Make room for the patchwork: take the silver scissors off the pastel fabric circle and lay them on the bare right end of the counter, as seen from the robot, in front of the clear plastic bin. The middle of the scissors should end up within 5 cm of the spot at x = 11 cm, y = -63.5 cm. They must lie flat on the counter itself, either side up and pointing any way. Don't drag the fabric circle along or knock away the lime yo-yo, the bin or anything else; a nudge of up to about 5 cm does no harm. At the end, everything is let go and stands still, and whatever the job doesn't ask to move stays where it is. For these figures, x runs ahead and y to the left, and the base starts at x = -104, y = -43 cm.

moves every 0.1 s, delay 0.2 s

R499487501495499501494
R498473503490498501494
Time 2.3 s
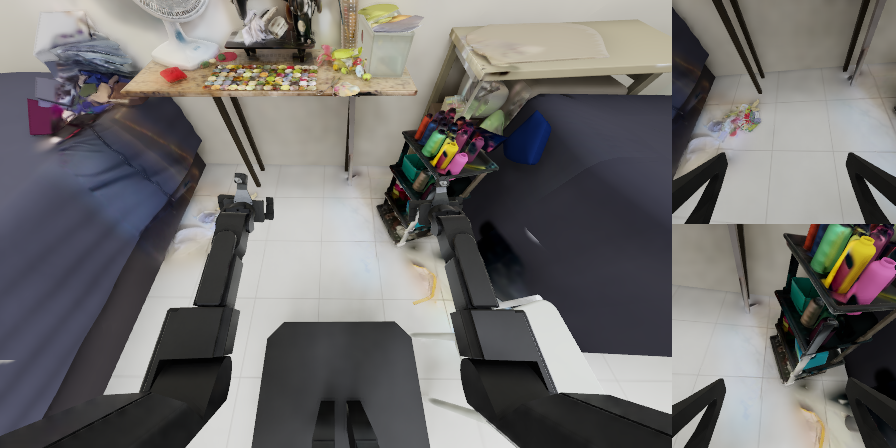C559 R574631350508553584599485500099e580607233 L434630351489553584599514504099e432607233

R499449510491497501486
R500435515491497501490
R499433515491497501484
R498438512489497502490
R499441511488497501485
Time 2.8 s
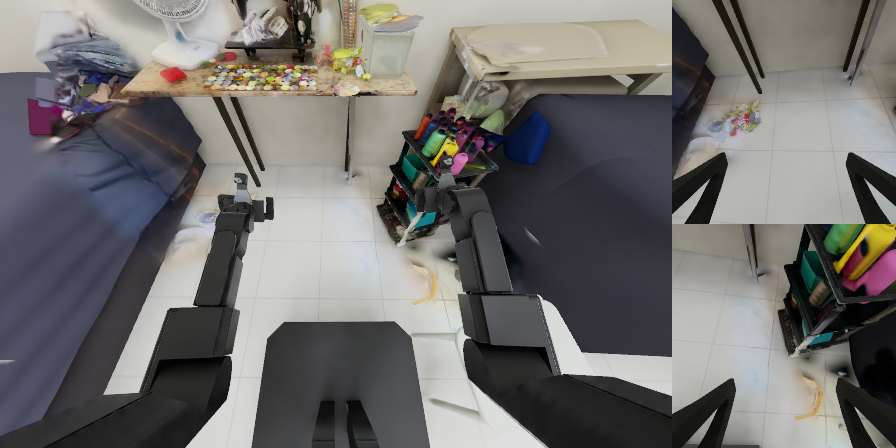C559 R572619349503574567599489508080e584604242 L434630351489553584599514504099e432607233

R500441512489497501490
R499442511489497501484
R504445508487496497490
R516448502483495491485e593355556
R510445504484495493490e549369548
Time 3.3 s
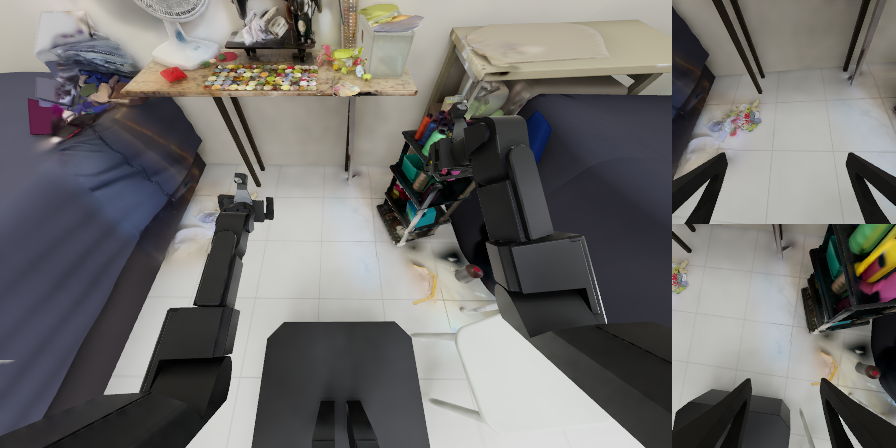C559 R567595353490589545599504514053e600586265 L434630351489553584599514504099e432607233

R506465507493497494495
R504492505499500496500
R503511498497501499500
R502507499
R501501501
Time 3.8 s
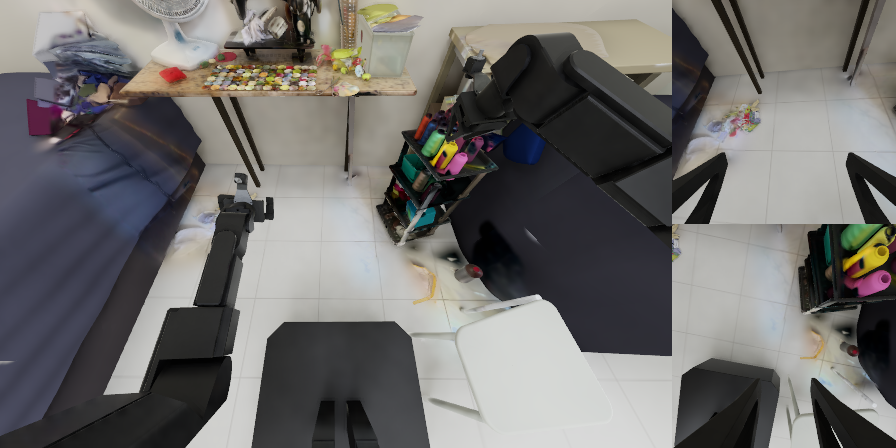C559 R570577354494595530598500520040e623543281 L434630351489553584599514504099e432607233

hold
hold
B505501503
B509502504
B514503505
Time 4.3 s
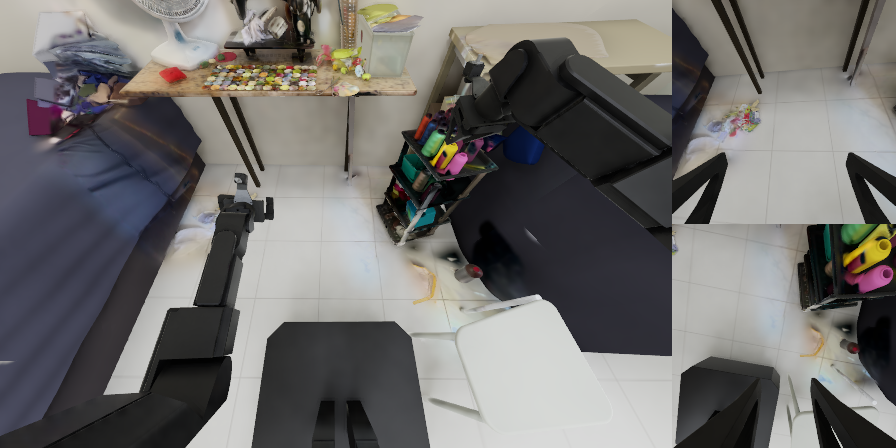C559 R570578354494595529598500519040e623544281 L434630351489553584599514504099e431607233

B518504505
B520505506
B520505506
B521506506
B520506505
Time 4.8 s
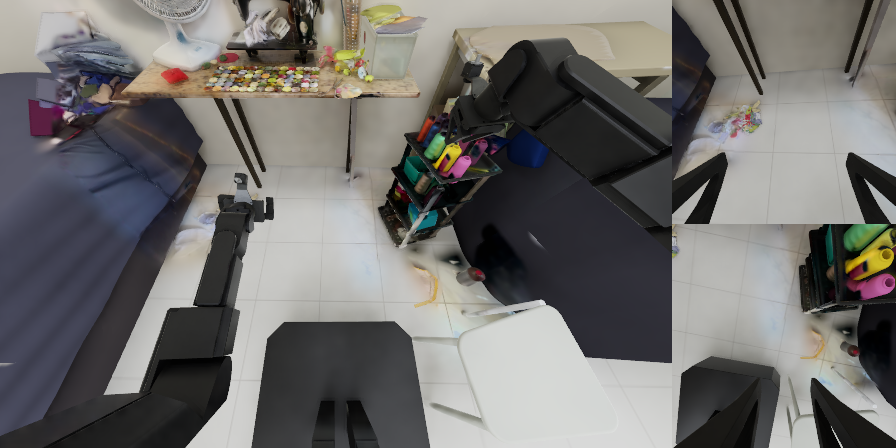C560 R571578352494595529598500519040e624544280 L435630349488553584599514504099e433607231

B520506505
B520506505
B520505506
B521505506
B521505506
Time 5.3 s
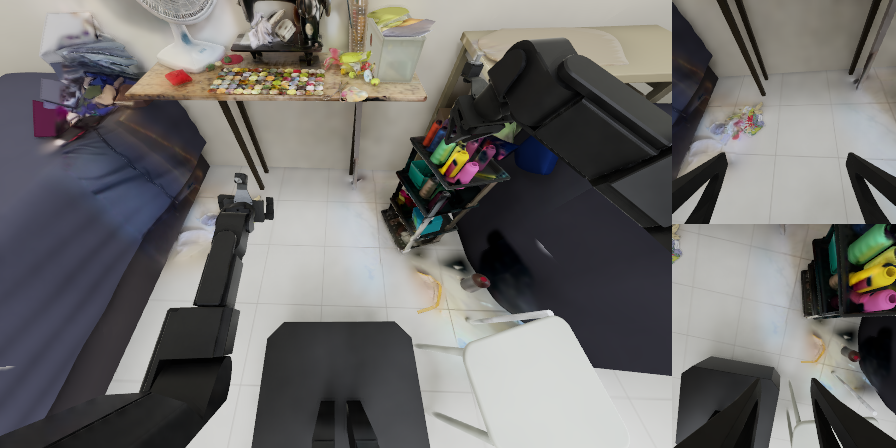C559 R571579355494595529598500519040e624545283 L435631352489553584599514504099e433608234

B521505505
B521506505
B520506505
B520506506
B520506506
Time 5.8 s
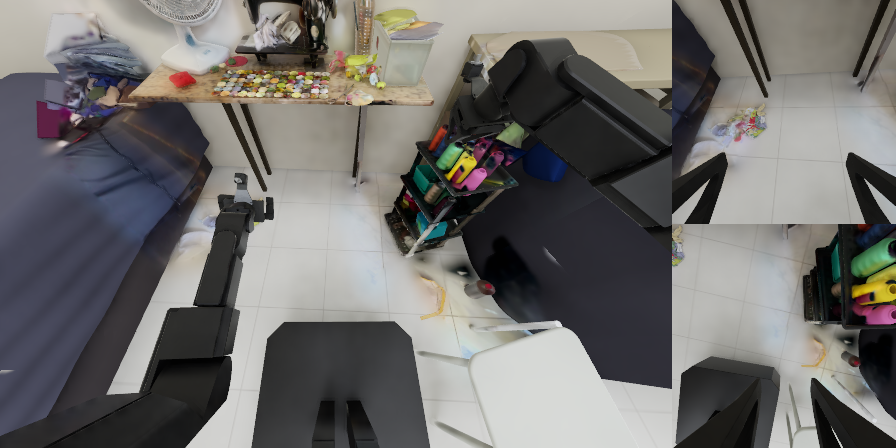C560 R569580353494595529598500520040e622546281 L434632349488553584599514505099e432609231

B520505506
B520505505
B520505505
B520505505
B521506506
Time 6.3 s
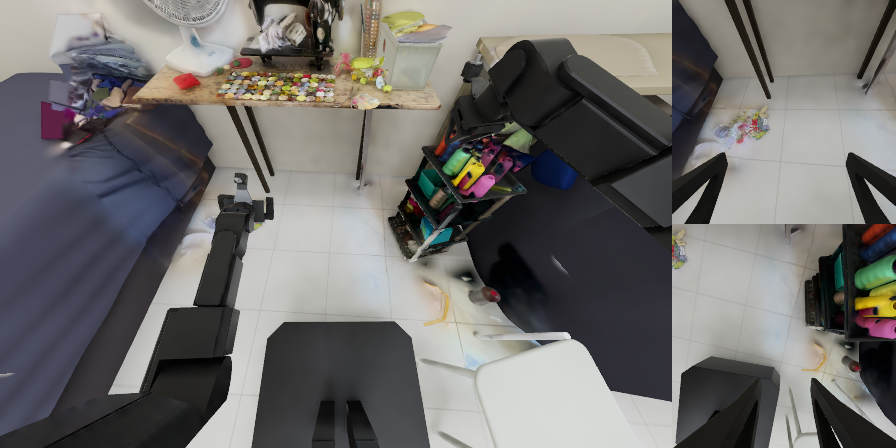C560 R569574352494595529598500519040e621539280 L433626349489553584599514504099e430602232

B521506506
B521506506
B521506506
B520505505
B520505505
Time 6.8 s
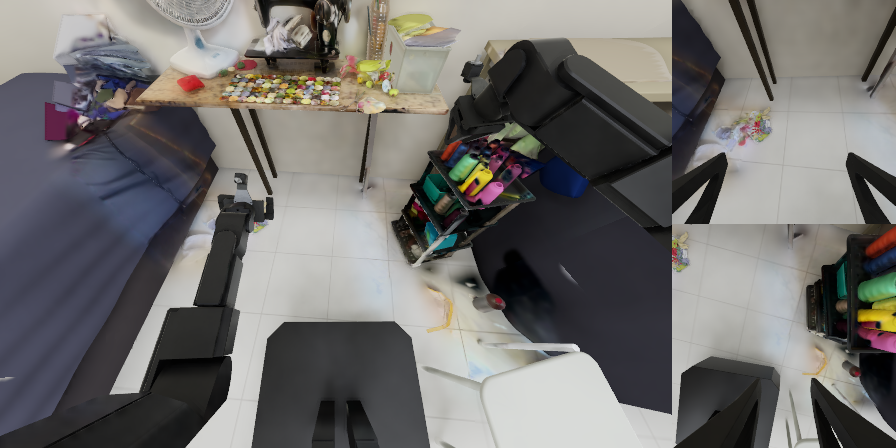C560 R569578351494595529598500520040e622543279 L434630347488553584599514505099e432606230

B520505506
B520505506
B520506506
B521506505
B521506505
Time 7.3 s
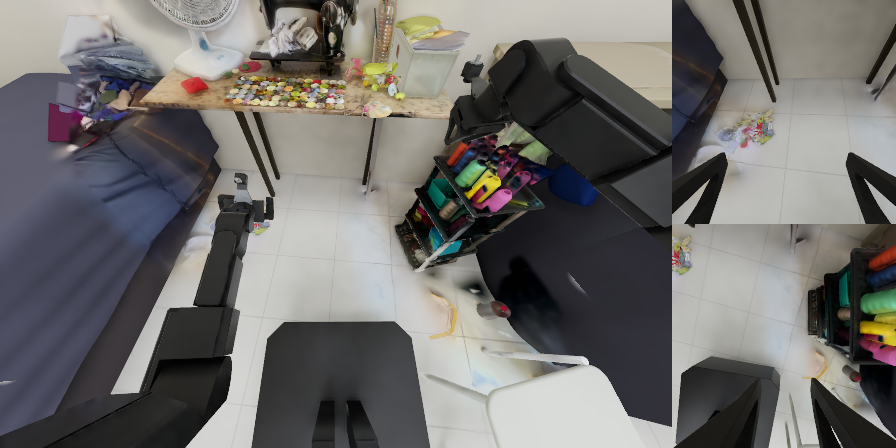C559 R567578355494595529598500520040e621544283 L432630350488553584599514505099e430607233

B521505505
B520505506
B520505506
B520505506
B520506505
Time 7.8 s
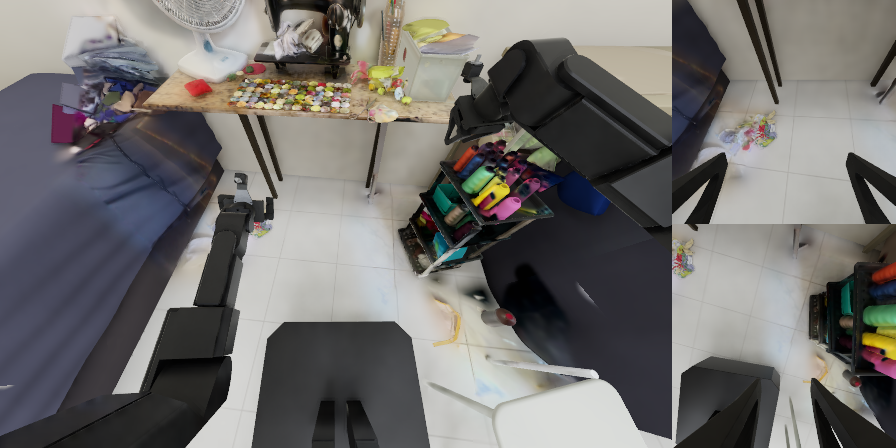C560 R572578354494595529598500519040e624544282 L436630352489553584599514504099e433607234

B520506505
B521506505
B521505506
B521505506
B521505506
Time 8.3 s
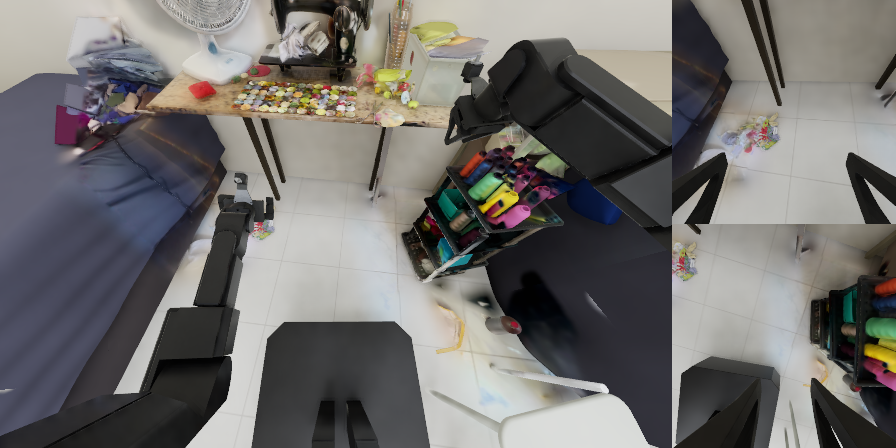C560 R574579354494595529598500519040e626544282 L438631352489553584599514504099e435607234

B520505505
B520505505
B520506506
B520506506
B520506506
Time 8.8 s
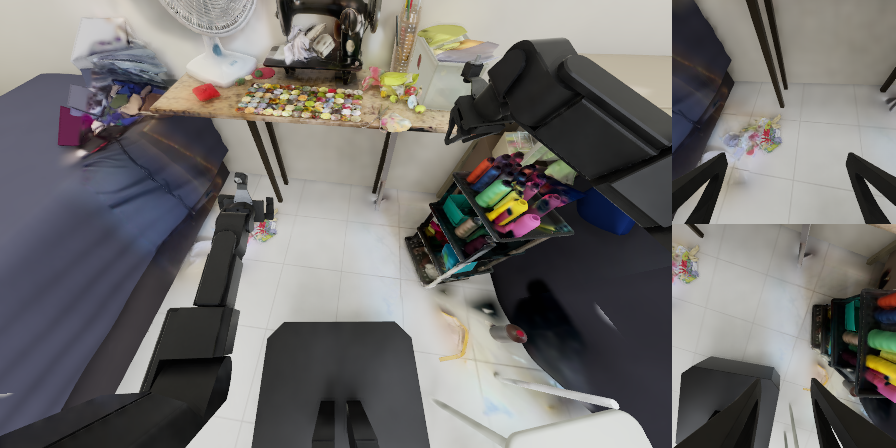C559 R572577352495595529598500518040e623543279 L436629351490553584599514503099e432606233

B521505506
B521505505
B521505505
B521505505
B520505505
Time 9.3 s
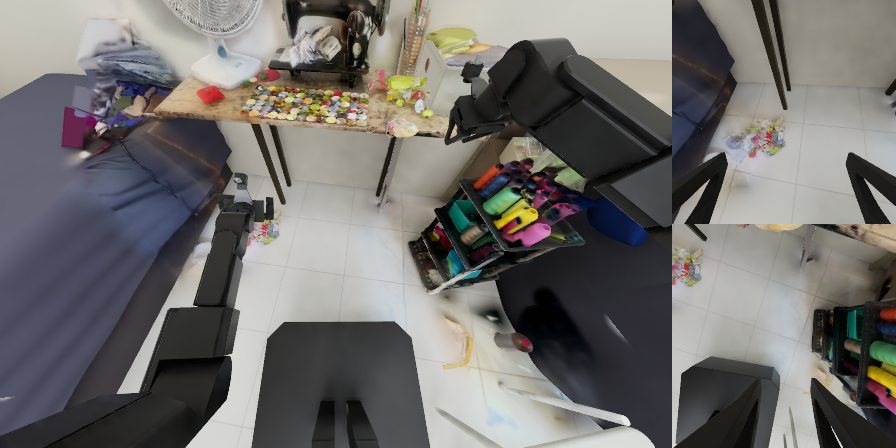C560 R570579352494595529598500519040e623544279 L435631349489553584599514504099e432607232

B520505506
B520506506
B520506506
B521506506
B521505505
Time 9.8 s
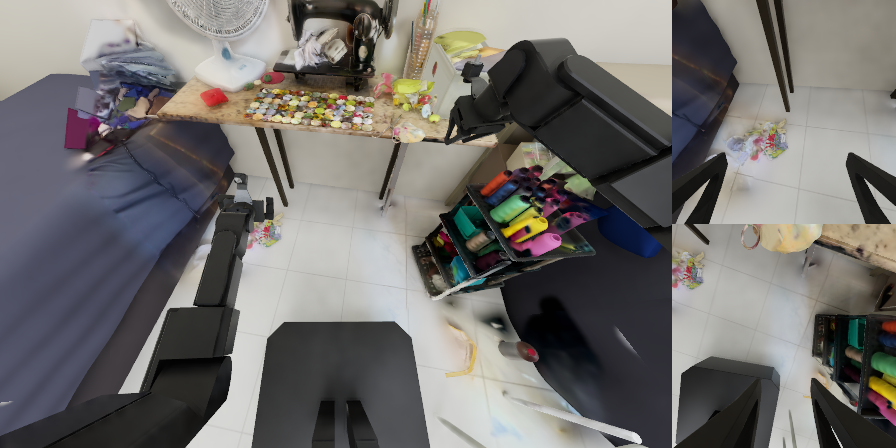C559 R570578353494595529598500519040e623544280 L435630350489553584599514504099e432606232

B521505505
B520505505
B520505506
B520505506
B520505506
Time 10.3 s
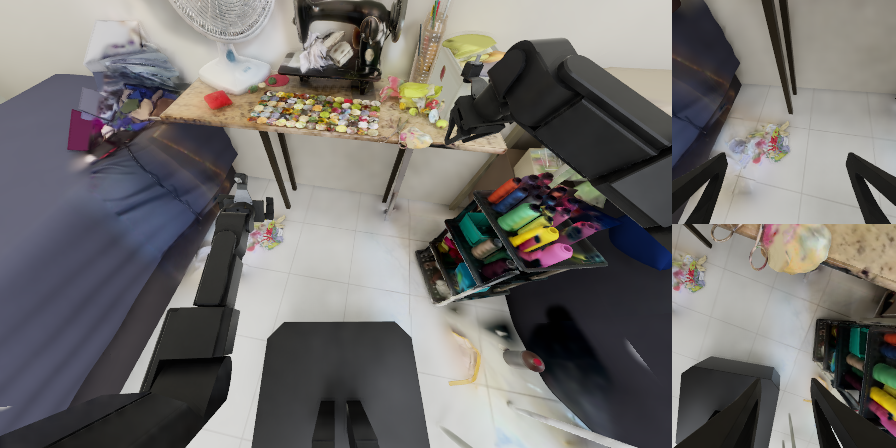C559 R574577355494595529598500520040e627543283 L438629351488553584599514505099e436606234

B521505505
B521506505
B521506505
B521506506
B520505506
